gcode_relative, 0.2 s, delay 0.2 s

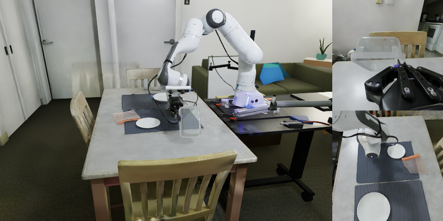R 530 356 118, 10 98 -15, 100 -10 0, 4. Camera 773 1349 574, -16 -91 -37, -98 17 0

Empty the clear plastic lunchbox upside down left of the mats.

G91 G1 X-0.2 Y2.7 Z-13.6 A0.0 B0.0 C0.0 S0.0
